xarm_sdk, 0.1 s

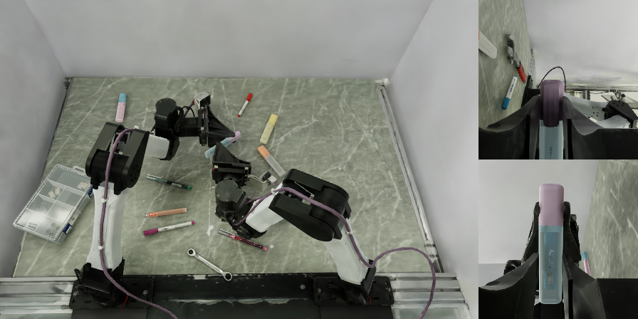R 355 33 128, 99 -11 0, 0 -1 -100, 24. L 403 8 128, 5 -100 0, 2 0 100, 23. Camera -180 15 950, 52 -3 -85, -2 -100 3
right.set_servo_cartesian([354.9, 32.9, 128.0, -90.2, -0.5, -96.3])
right.set_gripper_position(227)
left.set_servo_cartesian([403.2, 8.2, 127.7, 89.9, 0.9, 2.7])
left.set_gripper_position(220)

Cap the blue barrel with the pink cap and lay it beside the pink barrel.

right.set_servo_cartesian([355.1, 33.7, 128.1, -90.2, -0.4, -95.7])
right.set_gripper_position(422)
left.set_servo_cartesian([403.9, 7.7, 128.0, 90.0, 1.0, 3.2])
left.set_gripper_position(0)
